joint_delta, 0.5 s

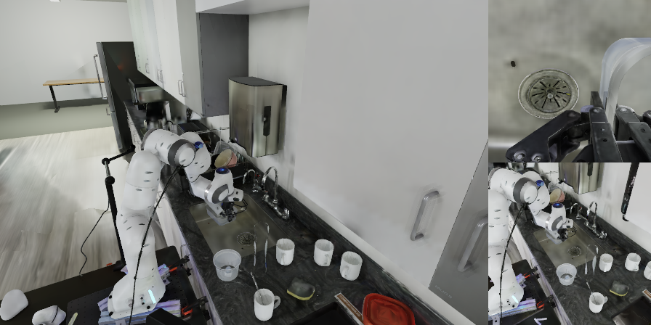R joints 4 17 20 -139 -7 166 19, 485 244 137, 15 14 -98, -16 98 12, 4. Camera -8 -901 1054, 41 81 -42, 89 -46 0

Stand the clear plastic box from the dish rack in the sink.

R566600421524443582542496
